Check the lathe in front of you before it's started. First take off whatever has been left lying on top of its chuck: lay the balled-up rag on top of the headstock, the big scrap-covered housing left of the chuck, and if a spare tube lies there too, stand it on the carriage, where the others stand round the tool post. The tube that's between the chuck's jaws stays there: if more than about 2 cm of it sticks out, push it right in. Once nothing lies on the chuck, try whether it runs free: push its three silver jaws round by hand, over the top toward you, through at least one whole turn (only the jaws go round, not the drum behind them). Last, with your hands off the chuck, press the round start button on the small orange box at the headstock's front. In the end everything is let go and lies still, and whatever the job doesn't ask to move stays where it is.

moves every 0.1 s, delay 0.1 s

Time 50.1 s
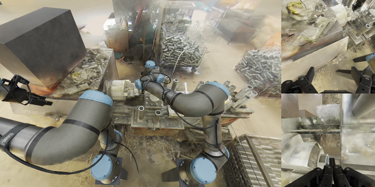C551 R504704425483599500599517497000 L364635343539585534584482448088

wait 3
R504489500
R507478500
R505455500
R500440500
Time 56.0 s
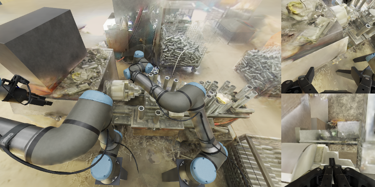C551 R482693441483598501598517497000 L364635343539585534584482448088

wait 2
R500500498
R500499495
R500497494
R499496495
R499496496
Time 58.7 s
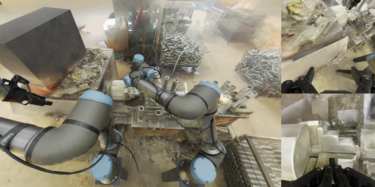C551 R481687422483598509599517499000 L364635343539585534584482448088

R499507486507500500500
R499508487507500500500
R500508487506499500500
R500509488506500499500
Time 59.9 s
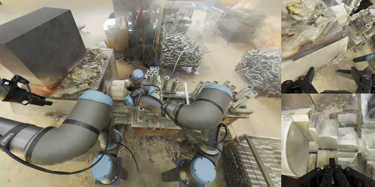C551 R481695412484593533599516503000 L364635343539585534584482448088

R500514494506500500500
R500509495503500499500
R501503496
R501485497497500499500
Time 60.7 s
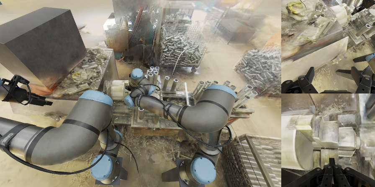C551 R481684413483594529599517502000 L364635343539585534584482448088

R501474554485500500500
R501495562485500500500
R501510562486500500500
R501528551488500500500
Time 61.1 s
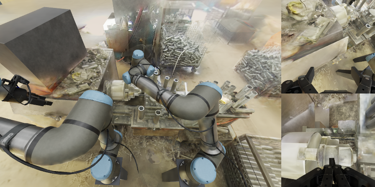C551 R481679434483598511599517499000 L364635343539585534584482448088

R501535538490500500500
R501537515493500500500
R501532502495500499500
R501520495
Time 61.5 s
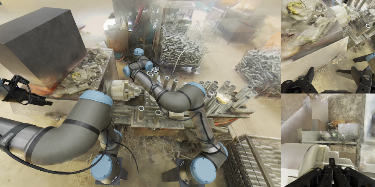C551 R482691442483599501598517498000 L364635343539585534584482448088

R500509499
R499504500
R500503501
R500503500
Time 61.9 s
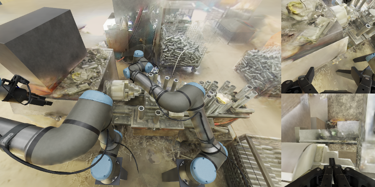C551 R482692441483599500599517497000 L364635343539585534584482448088

R500503501
R500502500
hold
hold
hold
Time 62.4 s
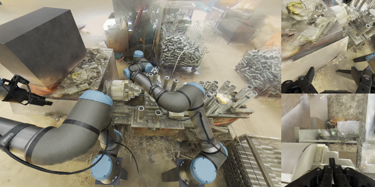C551 R482693441483599500599517497000 L364635343539585534584482448088

R500500498501500501500
R501499496
R501497494
R499493494
R499493495
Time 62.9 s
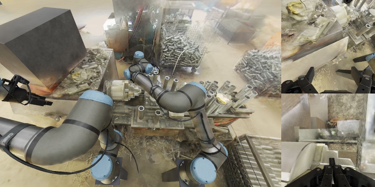C551 R482693440483599500598517497000 L364635343539585534584482448088

R499493495
R499493493
R499493491
R499493488
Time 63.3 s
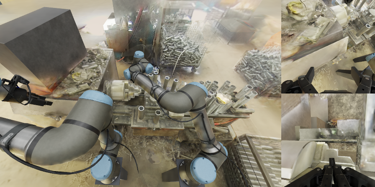C551 R482691439483598501598517497000 L364635343539585534584482448088

R499492487
R499493486
R499493486
R499494487
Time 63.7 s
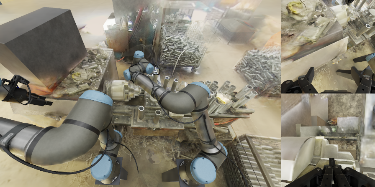C551 R482689435483598501598517497000 L364635343539585534584482448088

R499494486
R499495486
R499496486
R499496486
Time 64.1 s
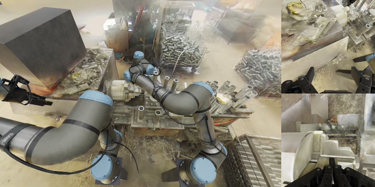C551 R482688431483598501598517497000 L364635343539585534584482448088

R499497487
R499497486501500500500
R499498486502500500500
R499499485504500500500
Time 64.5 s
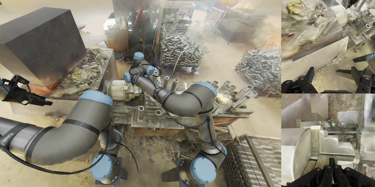C551 R482688427483598502598517497000 L364635343539585534584482448088

R499500485504499500500
R499501484505499500500
R499502484506499500500
R499503485507500500500
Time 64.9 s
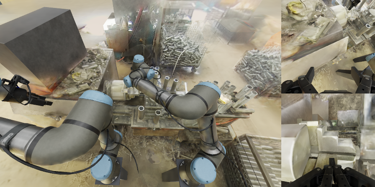C551 R482688422483598509598517499000 L364635343539585534584482448088

R499504485507500500500
R499505486507500500500
R499506486507500500500
R499507487506500500500
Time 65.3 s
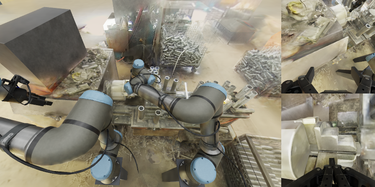C551 R482690418483597519598517501000 L364635343539585534584482448088

R499508487506500500500
R499509488506500500500
R499509489506500500500
R499510490505499500500
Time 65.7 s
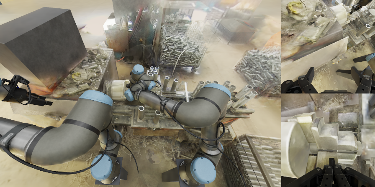C551 R481692415483595527598518502000 L364635343539585534584482448088

R500510491505499499500
R500511492506500499500
R500511492506500499500
R500512493506500500500
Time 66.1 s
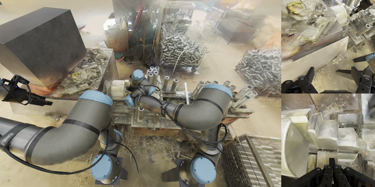C551 R481696412483592535599517503000 L364635343539585534584482448088

R500512493505499500500
R500506495503500500500
R500501495
R500483496498500500500
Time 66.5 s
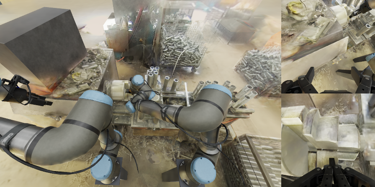C551 R481699411483591538599516504000 L364635343539585534584482448088

R500467496496500500500
R500454510491500500500
R501453525488500500500
R500461545485500500500
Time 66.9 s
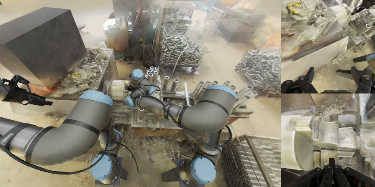C551 R481683415483595527599517503000 L364635343539585534584482448088

R500473554485500500500
R501492562485500500500
R501507562486500500500
R501525549487500500500
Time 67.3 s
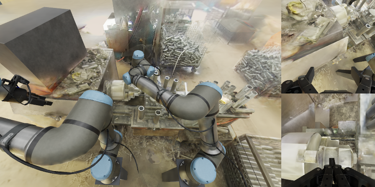C551 R481680434483598511598518500000 L364635343539585534584482448088

R500533537490500500500
R501535514493500500500
R501530501496500500500
R501517494
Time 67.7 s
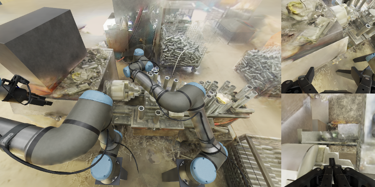C551 R482692442482598501598518498000 L364635343539585534584482448088

R500506497
R499496500
R500497500
R500497500
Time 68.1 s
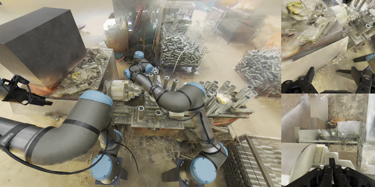C551 R482694442482598500598518498000 L364635343539585534584482448088

R500497500
R500498500
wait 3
R499499498
R499499497
R499498495
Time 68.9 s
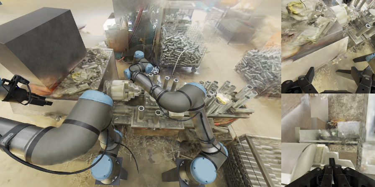C551 R482693441482598501598518498000 L364635343539585534584482448088

R500498496
R500497495
R500497496
R499496495
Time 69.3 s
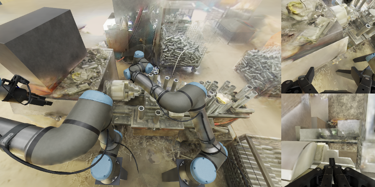C551 R482692440482598501598518498000 L364635343539585534584482448088

R500496495
R500497493
R499497491
R499496489
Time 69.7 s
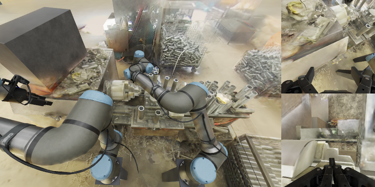C551 R482690438482598501598518498000 L364635343539585534584482448088

R499496488
R499496486
R499497486
R499498487
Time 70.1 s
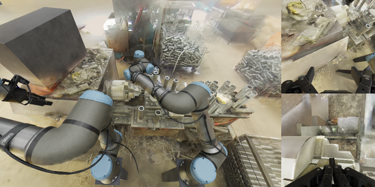C551 R482688434482598501598518498000 L364635343539585534584482448088

R499498487
R499499487
R499499486
R499500486
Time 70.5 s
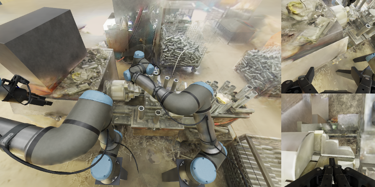C551 R482687430482598501598518498000 L364635343539585534584482448088

R499500487
R499501486501500499500
R499501486
R499502485504500500500
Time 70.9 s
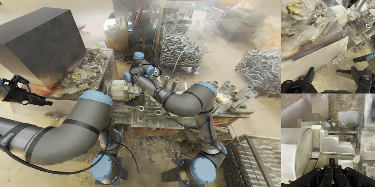C551 R482687426483598503598517498000 L364635343539585534584482448088

R499503485504500500500
R499504485506500500500
R499505485506500499500
R499507485507500500500
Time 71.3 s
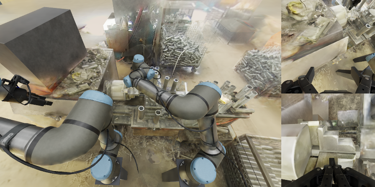C551 R481687422483598510598518499000 L364635343539585534584482448088

R499508485506500500500
R499509486506499500500 L501508492501500500483
R499509487506499499500 L502516485503500500483
R499510488507500499500 L505531473505499500460
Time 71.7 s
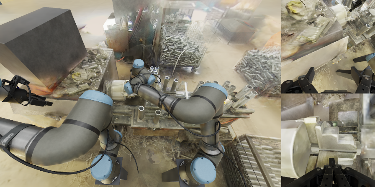C551 R481689417483596520598517501000 L364639339539585536584483448071

R500511488506500499500 L508540467506499500469
R500498490504500500500 L513551464507499500460
R500486492 L515555467507499500464
R502464492500500500514 L519558474508499500464
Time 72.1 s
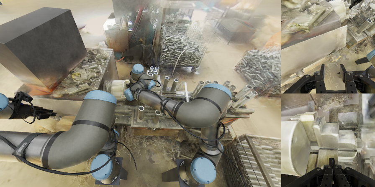C551 R481689414483596524599517502000 L368655328539581543584486448030

R503451491 L521559478508499500474
R511443487500500500518 L525560485508500501484
R518445485500500500505 L527561490508500501500
R532451480501501500523 L529561495508500502500
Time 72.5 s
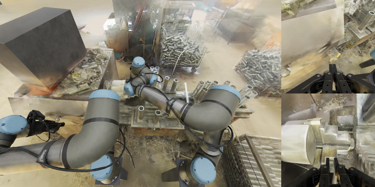C551 R484670410483596524599517502019 L376677322539577551585492447001

R542457478501501501518 L529561496509499501500
R552466476502502501536 L528560497507499501500
R555471476502502501526 L527559499507499501500
R557475475503503501534 L524557502504500501500
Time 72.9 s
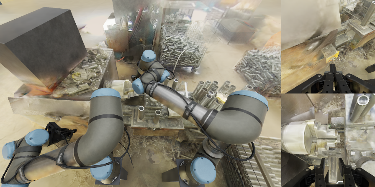C551 R503655400482595527598519500050 L388702321538572559585498448001

R557475476503503501525 L522556504503500501500
R551478478503502501528 L520555506
R545480481502502501519 L520555508
R532487487502501501516 L516547513
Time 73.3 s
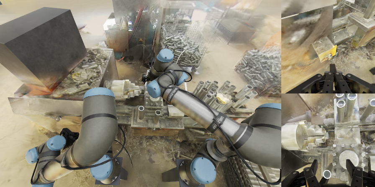C551 R519647392481593531598520498080 L394719322537571560585500447001

R523491491501501501507 L513539517
R510497496500500500505 L507524518
R505499498 L505516516
L502506510
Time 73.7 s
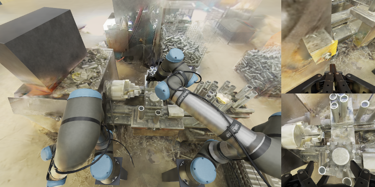C551 R525644389481593531598521498087 L397730328537571560585500447001

R500502501 L502503504
R500502501
R500502501
hold
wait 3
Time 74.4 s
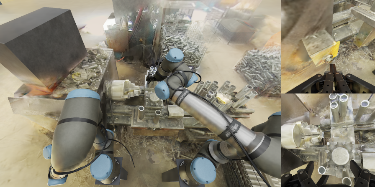C551 R525645390481593531598521498087 L398731329537571560585500448001

hold
L500500501
L500500502
L500499503
L500499503
L500499502
L499500502
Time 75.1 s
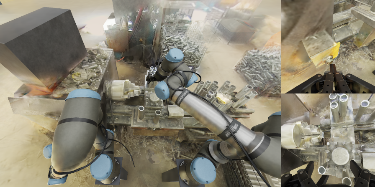C551 R525645390481593531598521498087 L398731330537571560585500447001

L499500503
L499500504
L500499503
L499500502
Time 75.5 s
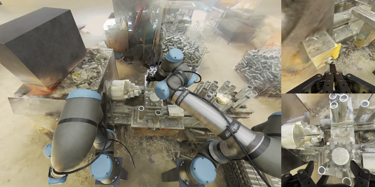C551 R525645390481593531598521498087 L398731331537571560585500447001

L499500502
L499500503
L500499503
L500500503
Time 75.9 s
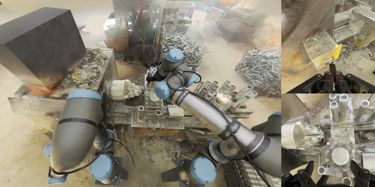C551 R525645390481593531598521498087 L398731332537571560585500447001

L500500500
hold
L500499499
hold
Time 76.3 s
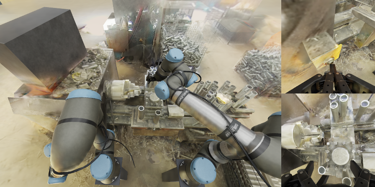C551 R525645390481593531598521498087 L398731332537571560585500447001

hold
hold
hold
L500499488
L500497476
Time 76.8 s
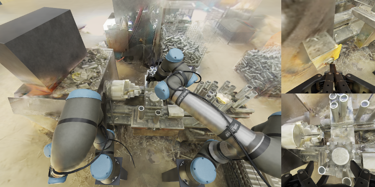C551 R525645390481593531598521498087 L398731331537571560585500447001

L497486464499500500514
L494477462498500500512
L486458472496500500540
L482446484494500499534
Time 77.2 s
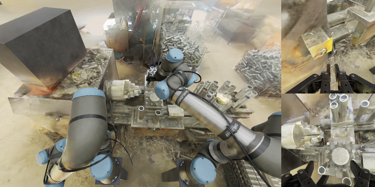C551 R525645390481593531598521498087 L396723318537572559585498448014

L479440495493500499540
L481444496494500499540
L486459498496500500540
L490471498497500500535
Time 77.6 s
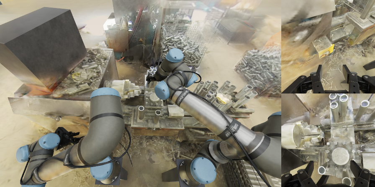C551 R525645390481593531598521498087 L389703316538576553585494448066

L495487500498500500522
L498494500499500500509
hold
hold
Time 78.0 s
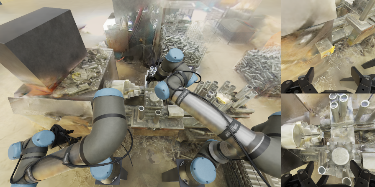C551 R525645390481593531598521498087 L388699316538577552585493448088

hold
hold
hold
hold
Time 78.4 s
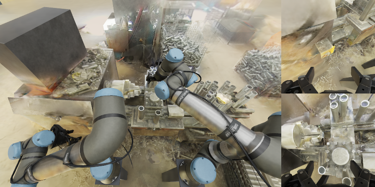C551 R525645390481593531598521498087 L388699316538577552585493448088

hold
hold
hold
hold
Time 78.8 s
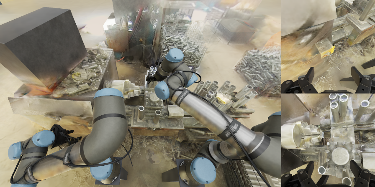C551 R525645390481593531598521498087 L388700316538577552585493448088

hold
hold
hold
hold
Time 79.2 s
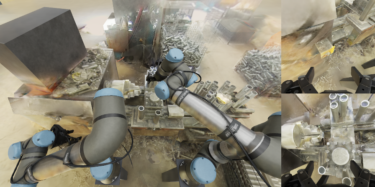C551 R525645390481593531598521498087 L388700316538577552585493448088

done
